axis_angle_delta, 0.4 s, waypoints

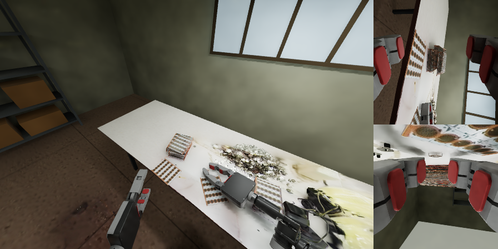R 535 -129 22, 73 64 -25, -65 76 3, 42. L 411 207 95, 97 -4 -25, 25 -3 97, 106. Base. Camera 77 -1 713, 79 0 -61, 0 -100 0

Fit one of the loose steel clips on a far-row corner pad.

right position: 0.0 -0.1 -0.3; rotation: 0.04 -0.97 -0.24 0.1; gripper: 4.2
base: 0.0 0.0 0.0
